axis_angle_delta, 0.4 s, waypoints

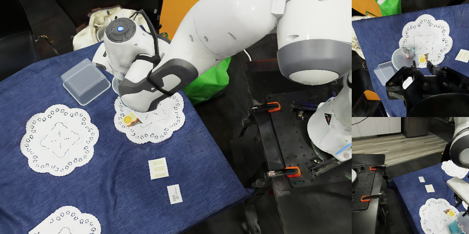R 570 -220 141, 3 -10 -99, -25 96 -11, 40. Camera 515 322 1090, -6 -42 -91, -99 15 0

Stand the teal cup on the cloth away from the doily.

position: 0.6 -1.0 -4.5; rotation: -0.67 0.18 -0.72 1.3; gripper: 4.0
